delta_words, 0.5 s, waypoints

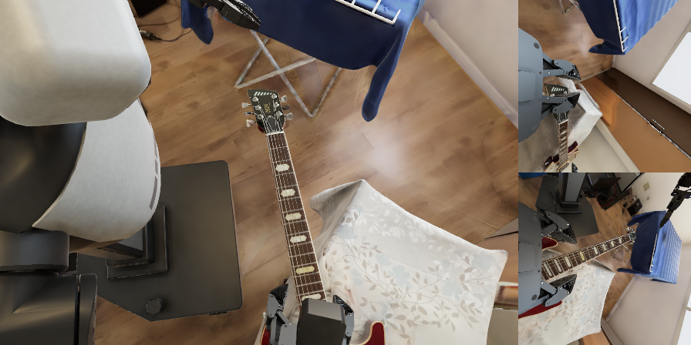R 87 627 -10, 18 79 58, 97 -7 -22, 74. L -9 668 575, 85 41 -33, -6 -55 -83, 27. Camera 749, 0 95 31, 100 0 0

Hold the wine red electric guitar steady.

R right 5 down 38 away 73 tipnear 8 ccw 23 tipleft 3 open 1 L right 20 down 46 near 31 tipnear 16 ccw 6 close 1
